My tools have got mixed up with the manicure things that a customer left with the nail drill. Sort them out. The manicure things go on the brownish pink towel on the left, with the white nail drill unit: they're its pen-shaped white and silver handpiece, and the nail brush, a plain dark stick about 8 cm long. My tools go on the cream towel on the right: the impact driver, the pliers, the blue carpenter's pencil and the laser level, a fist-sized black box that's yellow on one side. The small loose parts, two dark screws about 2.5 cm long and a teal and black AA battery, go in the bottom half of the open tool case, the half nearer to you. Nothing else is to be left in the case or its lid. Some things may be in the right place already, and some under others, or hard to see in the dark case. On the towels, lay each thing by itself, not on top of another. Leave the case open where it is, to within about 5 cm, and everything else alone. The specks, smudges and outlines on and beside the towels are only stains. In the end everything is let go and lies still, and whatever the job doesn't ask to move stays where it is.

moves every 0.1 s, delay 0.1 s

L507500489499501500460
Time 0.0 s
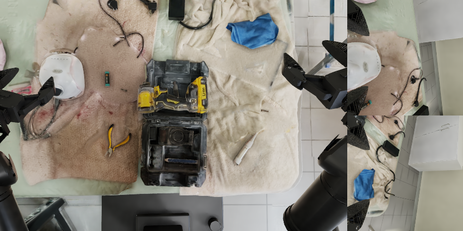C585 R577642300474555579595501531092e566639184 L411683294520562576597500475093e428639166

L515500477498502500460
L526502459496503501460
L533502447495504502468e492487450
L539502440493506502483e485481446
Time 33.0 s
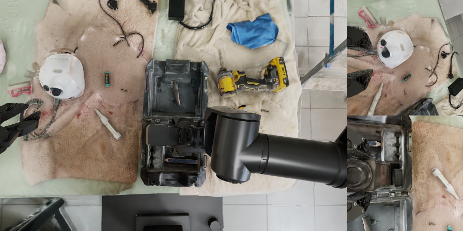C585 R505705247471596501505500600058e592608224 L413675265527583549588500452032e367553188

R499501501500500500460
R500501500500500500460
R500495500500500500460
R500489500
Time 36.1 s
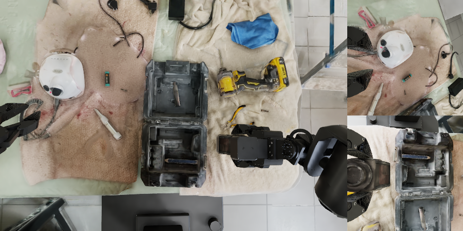C585 R551687240469595501504500600057e625579196 L413675265527583549588500452032e367553188

R564510490
R557517488
R552521489
R537526490
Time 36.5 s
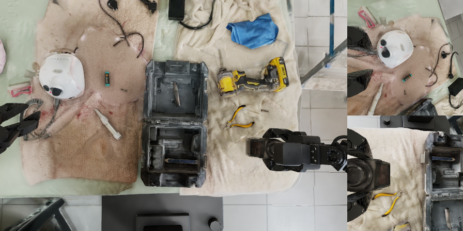C585 R572689238470595502504499600057e630571183 L413675265527583549588500452032e367553188

R528531492
R512529495
R505526495
R501520497
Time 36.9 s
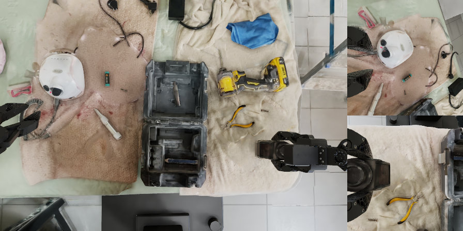C585 R583701236470596502505500600057e629573183 L413675265527583549588500452032e367553188

R502515496
R502508497
R502504497
R501503498
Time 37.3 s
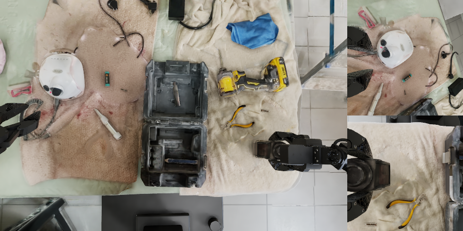C585 R583705235470596502505500600057e629576186 L413675265527583549588500452032e367553188

R501503498
R501502497
R501502497
R501502498
hold
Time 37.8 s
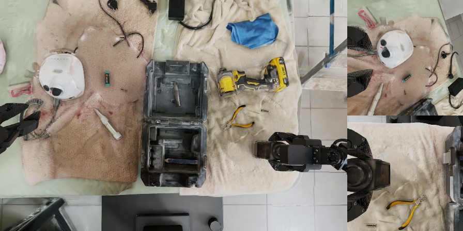C585 R583705235471596501505500600057e629576186 L413675265527583549588500452032e367553188

hold
hold
hold
R500500500500500500520
R500499500500500500520
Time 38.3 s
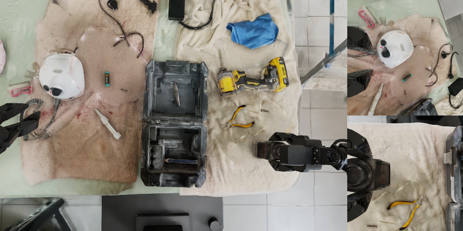C585 R583706235471596501505500600057e629576186 L413675265527583549588500452032e367553188

R500499500500500500517
R500499500500500500508
R500488500
R501477500
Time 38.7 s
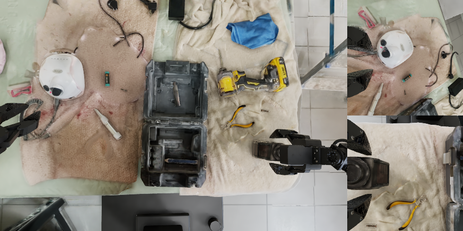C585 R583706235471596501505500600075e629576186 L413675265527583549588500452032e367553188

R502461505
R502449508501501499500
R504458532501503496460
R505473552501504495460
